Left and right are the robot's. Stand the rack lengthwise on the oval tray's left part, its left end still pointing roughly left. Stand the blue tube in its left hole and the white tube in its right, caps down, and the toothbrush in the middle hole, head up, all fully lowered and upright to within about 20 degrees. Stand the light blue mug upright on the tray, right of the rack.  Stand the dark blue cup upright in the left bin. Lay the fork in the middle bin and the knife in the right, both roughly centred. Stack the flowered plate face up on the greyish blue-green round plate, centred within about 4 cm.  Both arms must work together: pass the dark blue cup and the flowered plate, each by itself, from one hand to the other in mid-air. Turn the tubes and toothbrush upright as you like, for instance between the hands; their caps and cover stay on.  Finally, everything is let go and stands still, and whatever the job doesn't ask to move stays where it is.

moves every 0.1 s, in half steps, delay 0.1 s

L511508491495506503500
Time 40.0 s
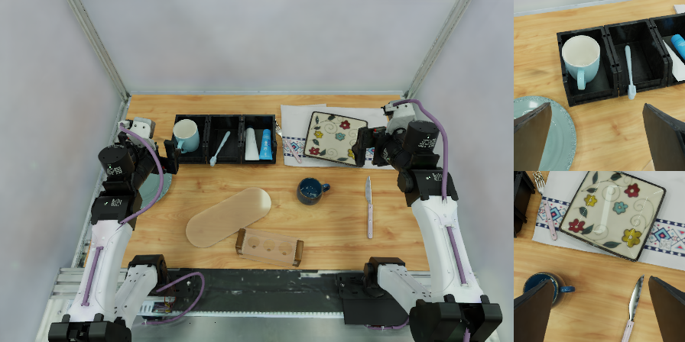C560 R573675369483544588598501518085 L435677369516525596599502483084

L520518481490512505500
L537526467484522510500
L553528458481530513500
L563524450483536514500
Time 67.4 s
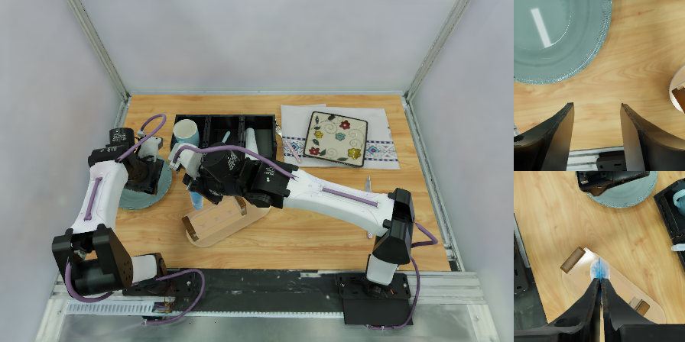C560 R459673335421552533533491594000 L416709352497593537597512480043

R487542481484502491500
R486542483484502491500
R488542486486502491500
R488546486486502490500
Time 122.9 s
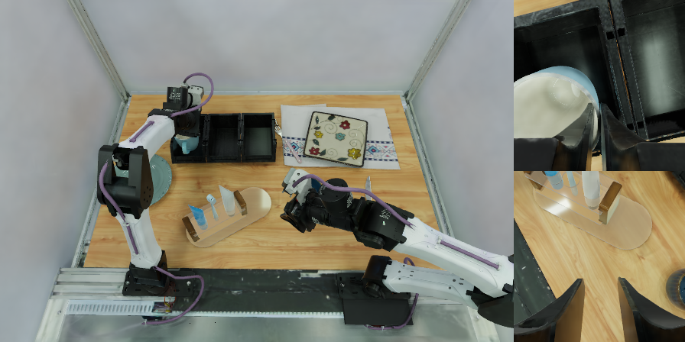C560 R516687326424547545550498586029 L445718413509576565598505480006

R534524485505500510500 L503490505
R529524486504500507500 L501490504
R526522489504502507500 L501492504
R521522492503502505500 L499492504
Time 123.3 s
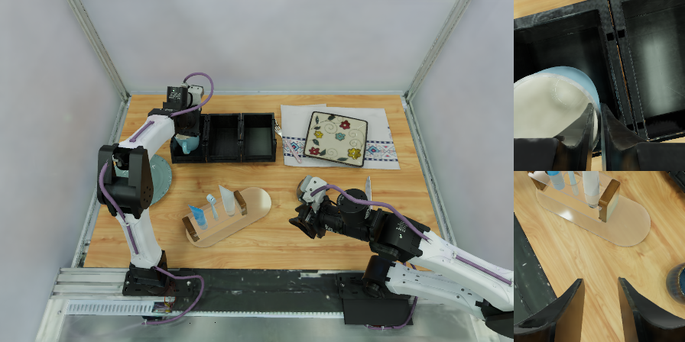C560 R521687323421541547550498586029 L445717413509576565598505481006

R519524493503502505500 L501494504
R518524495 L501494502
R518524495501502504500 L501494502
R516522495 L499494504
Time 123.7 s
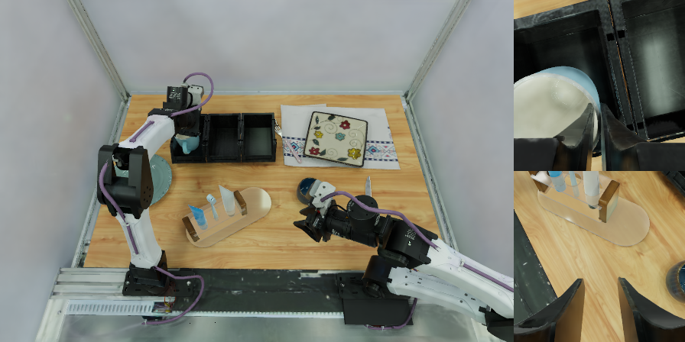C560 R523687322420537548550498586029 L445717413509576565598505481006

R516526495499502504500 L499494504
R514524494499502504500 L499494502
R516526495499502504500 L501494502
R511526497 L501494502
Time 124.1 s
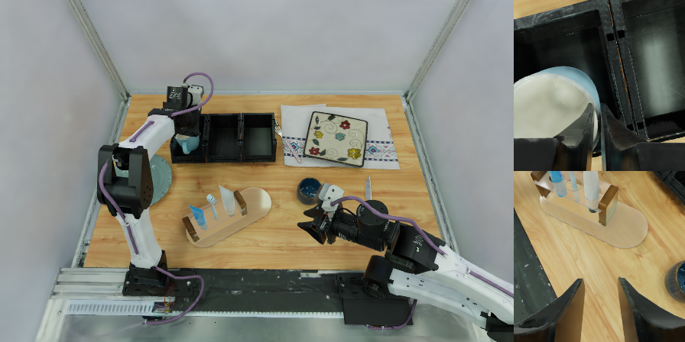C560 R525687321418532549551498586029 L445717413509576565598505481006

R507526498 L499494504
R504526499 L499494502
R502528499 L499494502
R504528501 L501494502
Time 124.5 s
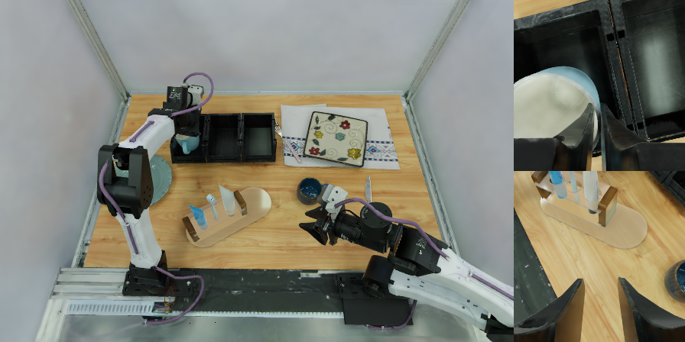C560 R526686321418530549551498586029 L445717413509576565598506481006

R504528501 L501494502
R504522501 L501496502
R502510501 L499496502
hold
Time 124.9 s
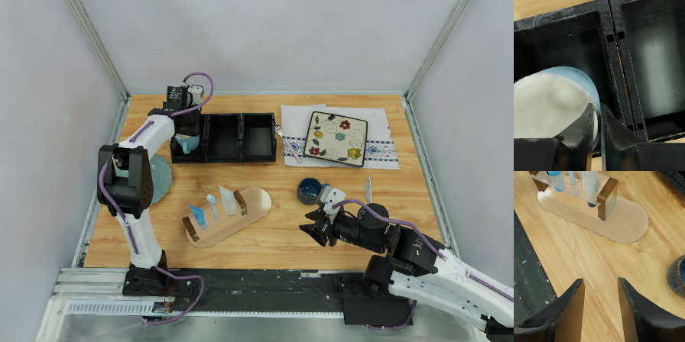C560 R526690321419533549551499586029 L445717413509575565598506481006

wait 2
L500482494
L499470489496500501495
L498448485494500500495
L498430480491500501495
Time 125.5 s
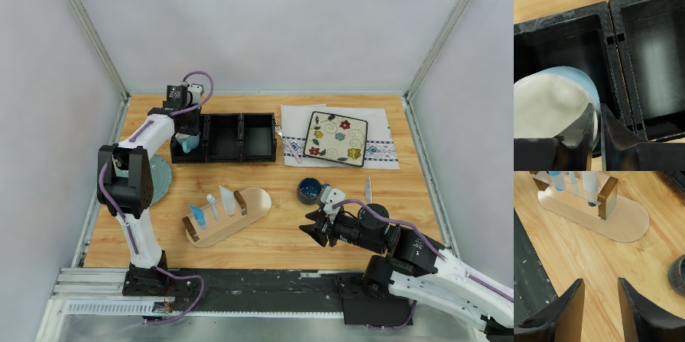C560 R526690320419533549551499586029 L445714414509575566598506481006

L496418472489500501495
L497412463487500502495
L495398463487498500495
L495388467489498501495
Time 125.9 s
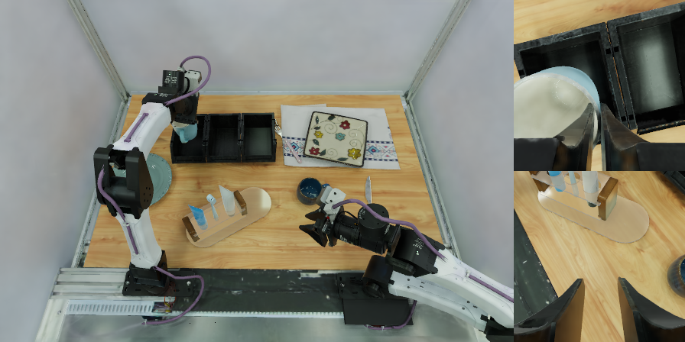C560 R526690321419533549551499586029 L445700415509575566598506481006

L501398469494496500495
L507422469494494500495
L531472453487492500495
L555498437485490500495
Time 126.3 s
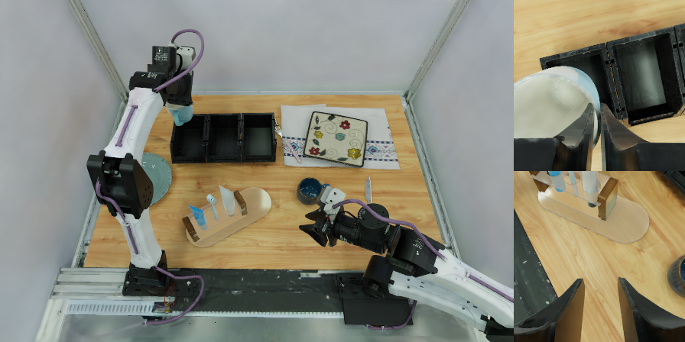C560 R526690321419533549551499586029 L445681416508571570598506483006

L578504430488490498495
L584504425490488497495
L573504424493484496495
L562512427492482498495
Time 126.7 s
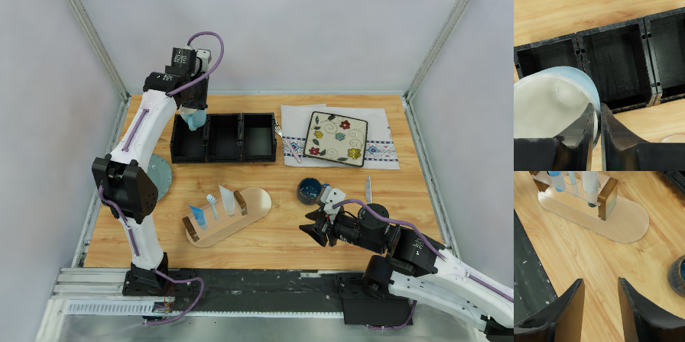C560 R526690321419533549551499586029 L459681409509572569598505482006

L538520443492482500495
L541526448494482500495
L546530447493480502495
L556530440495480503495
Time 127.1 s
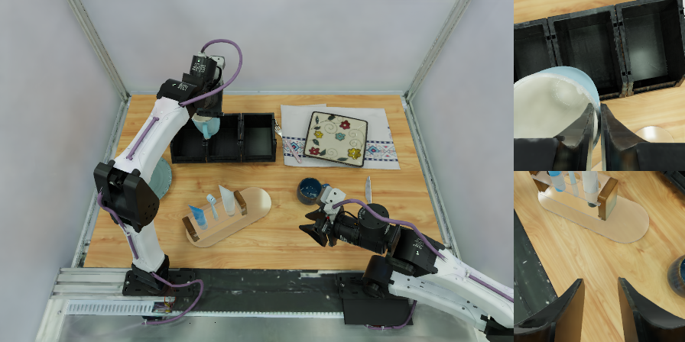C560 R526690321419533549551499586029 L470682401507573568599503487006

L547522449496484501495
L543524448496482499495
L539524449498478499495
L544530445498476501495
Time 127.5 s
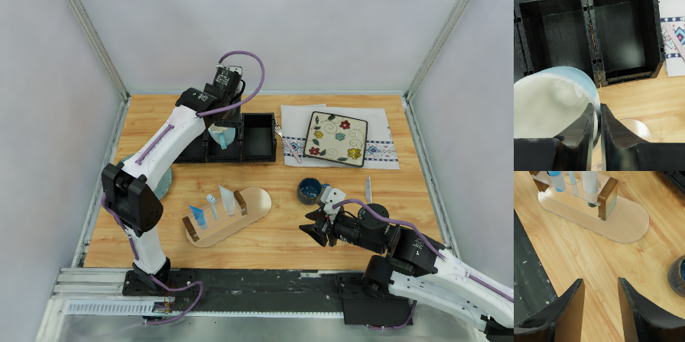C560 R526690321419533549551499586029 L481684394506573568599501490006

L538528451497480503495
L541530448498480501495
L534540450497476503495
L538550445496474505495
